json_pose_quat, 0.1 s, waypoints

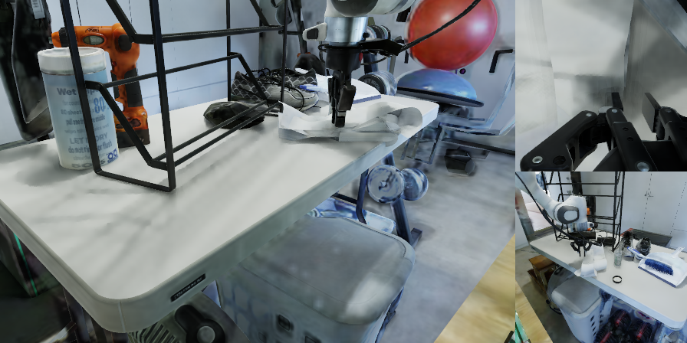R 522 -5 56, -3 0 -100, -79 62 2, 27. Camera 64 648 280, 68 -60 -42, -66 -75 1
{"arm": {"position": [0.522, -0.005, 0.056], "rotation": [0.016, 0.437, -0.900, -0.006], "gripper": 0.027}}

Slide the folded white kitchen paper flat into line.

{"arm": {"position": [0.526, -0.007, 0.037], "rotation": [0.005, 0.439, -0.898, 0.001], "gripper": 0.028}}
